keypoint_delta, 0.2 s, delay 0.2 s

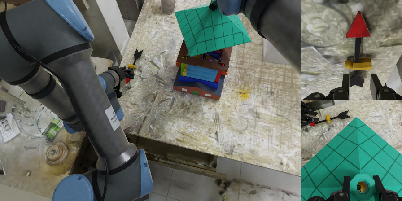R 141 450 508, -42 86 28, 55 0 83, 27. L -224 821 535, 19 71 68, -94 -6 32, 26. Camera 885, -12 91 40, 99 13 0

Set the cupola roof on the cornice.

R500510500515500522485500477 L500500500495500502504501499
